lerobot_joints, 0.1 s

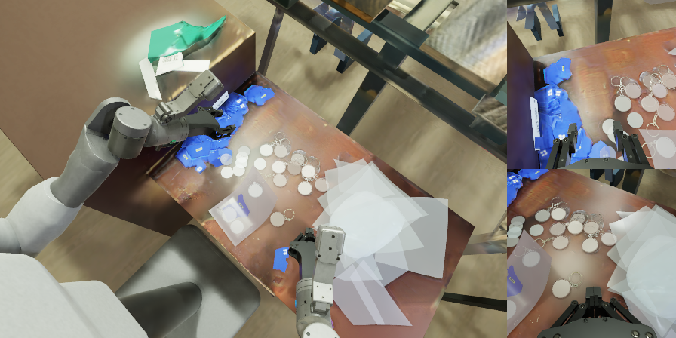R joints -15 39 -11 -116 25 38 12, 412 -161 140, 66 44 -61, 56 -83 1, 0. L joints 3 5 8 -118 -10 65 5, 474 164 170, 75 -11 -65, -16 -99 -1, 45. Camera 272 -121 773, 24 23 -94, 68 -73 0
{"right_j1.pos": -15.0, "right_j2.pos": 38.5, "right_j3.pos": -11.4, "right_j4.pos": -116.2, "right_j5.pos": 25.3, "right_j6.pos": 37.7, "right_j7.pos": 11.6, "right_grip.pos": 0, "left_j1.pos": 2.7, "left_j2.pos": 5.4, "left_j3.pos": 8.3, "left_j4.pos": -117.8, "left_j5.pos": -9.8, "left_j6.pos": 65.3, "left_j7.pos": 5.3, "left_grip.pos": 62}

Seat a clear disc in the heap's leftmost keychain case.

{"right_j1.pos": -12.6, "right_j2.pos": 42.2, "right_j3.pos": -18.2, "right_j4.pos": -110.7, "right_j5.pos": 22.3, "right_j6.pos": 30.6, "right_j7.pos": 17.7, "right_grip.pos": 0, "left_j1.pos": -9.7, "left_j2.pos": 15.5, "left_j3.pos": 19.3, "left_j4.pos": -110.8, "left_j5.pos": -50.5, "left_j6.pos": 68.3, "left_j7.pos": 42.5, "left_grip.pos": 61}
